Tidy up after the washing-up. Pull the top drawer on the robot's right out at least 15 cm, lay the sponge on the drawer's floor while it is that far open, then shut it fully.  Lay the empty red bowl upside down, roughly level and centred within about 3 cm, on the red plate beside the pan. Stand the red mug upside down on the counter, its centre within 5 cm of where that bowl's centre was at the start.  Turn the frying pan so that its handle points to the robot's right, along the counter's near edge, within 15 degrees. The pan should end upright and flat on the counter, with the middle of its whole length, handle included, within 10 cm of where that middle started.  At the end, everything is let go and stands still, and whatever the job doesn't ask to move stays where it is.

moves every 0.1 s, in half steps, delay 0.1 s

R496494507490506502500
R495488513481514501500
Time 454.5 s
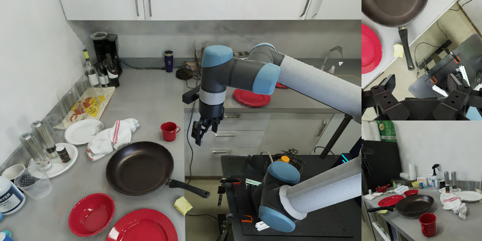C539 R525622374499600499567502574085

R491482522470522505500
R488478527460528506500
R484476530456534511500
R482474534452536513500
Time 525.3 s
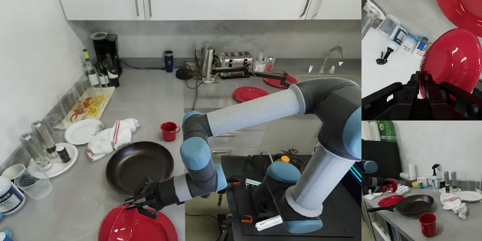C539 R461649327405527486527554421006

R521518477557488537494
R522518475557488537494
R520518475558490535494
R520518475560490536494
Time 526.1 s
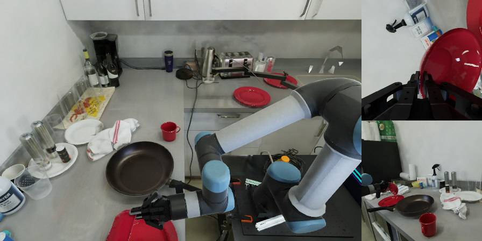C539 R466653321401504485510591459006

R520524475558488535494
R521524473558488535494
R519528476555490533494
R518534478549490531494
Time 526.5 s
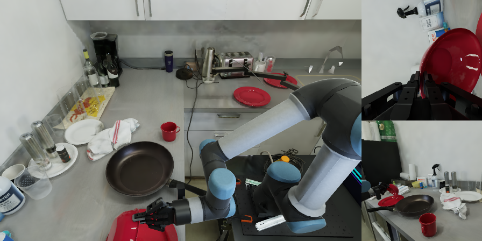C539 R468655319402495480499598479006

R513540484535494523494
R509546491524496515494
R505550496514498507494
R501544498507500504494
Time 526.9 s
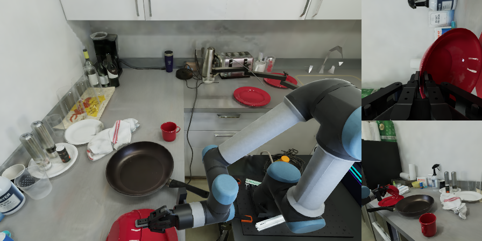C539 R470659317404488476489599495006

R509542500
R518538505501500503494
R526536507
R532534508
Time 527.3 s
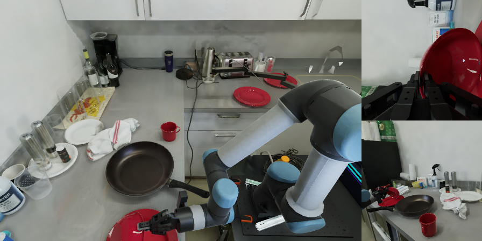C539 R471664317404487476487599497006

R534534509501500498494
R536534510502500492514
R537538511503500486500
R532534508504500484500
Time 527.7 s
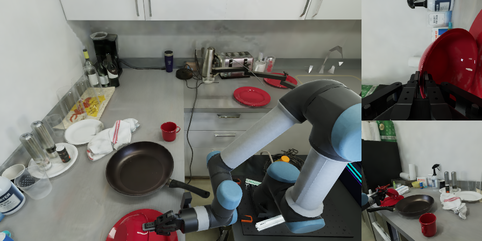C539 R475667318404487475487599497007

R530538507505500478509
R530540507508500472500
R522532505506500476500
R522534505510500469508
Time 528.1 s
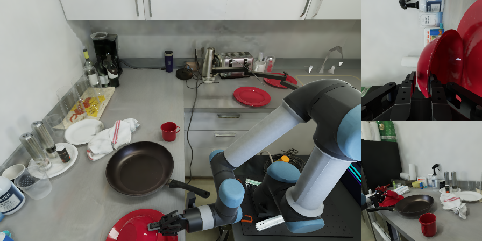C539 R479672319403497475497600499016

R520536506511500463512
R513538505513500455530
R510540503515500447530
R500536500515500442539
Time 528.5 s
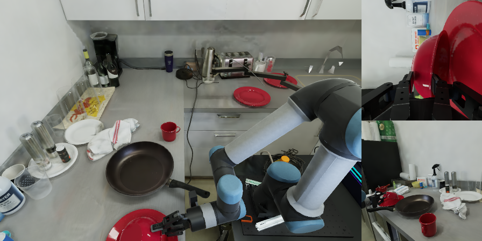C539 R481676319404513475513599503028

R492532498516500440538
R484532496517500439540
R480534494517500437539
R480540494517500439525
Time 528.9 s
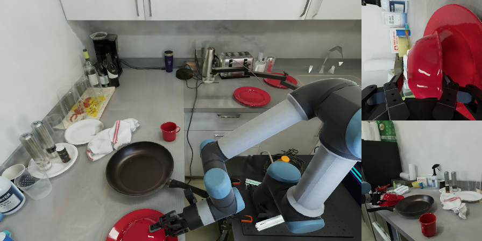C539 R480680319410538477537593509066

R483542493517498439519
R499534497513498455506
R515524501510498469500
R528510506505500482500
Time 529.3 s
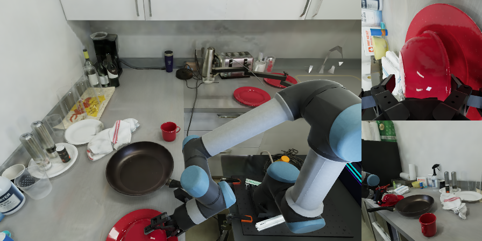C539 R479685319421558480557581514085

R537498508503500490500
R538490509
R553462512
R566438517
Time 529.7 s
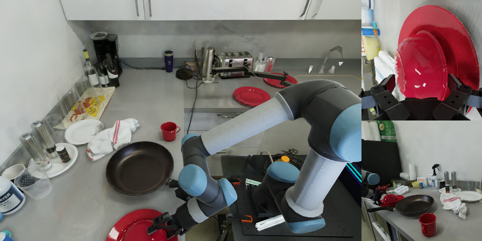C539 R483684320424561481560579515085

R568398518
R564366516
R553358550488508501460
R541360585479518500460
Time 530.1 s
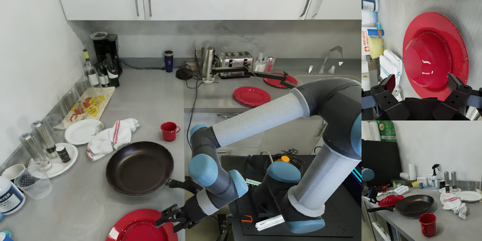C539 R490674322424562481560579515085

R532366619468528501460
R521402602472524501490
R518406611470528500467
R518406620468530501481
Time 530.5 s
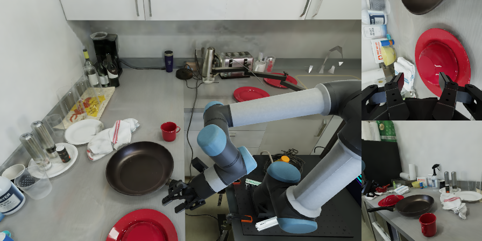C539 R494657335422559481560580499045

R519398635463532501493
R519390648459536501493
R515412617468528501500
R516410619466530500500
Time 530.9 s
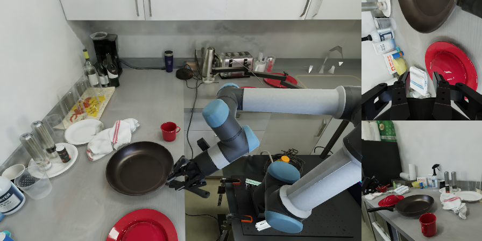C539 R496647348420557483559578482038

R516406624466530500500
R516398637462534500500
R512416610470526502500
R509440577478518502500
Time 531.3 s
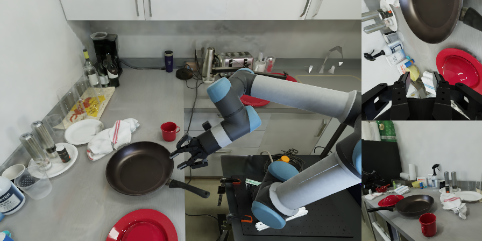C539 R498635365418555486556573461038

R505462546487510502500
R504480522495506502500
R501488512
R500494504
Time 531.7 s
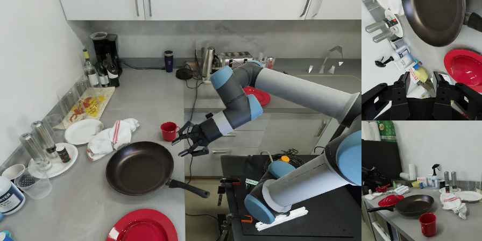C539 R499631371416553487553572455038

R499496502
hold
hold
hold
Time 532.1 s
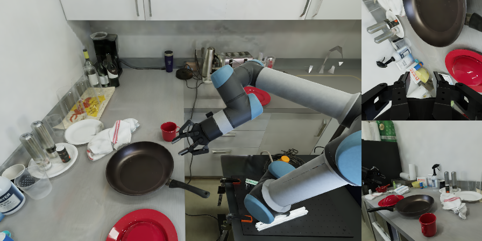C539 R499630371416553487552572454038

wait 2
R495506509497502501500
R480516537490508502500
R462532581478520507500
R442554636463532510500
R432576693451546515500
R436600742438556519500
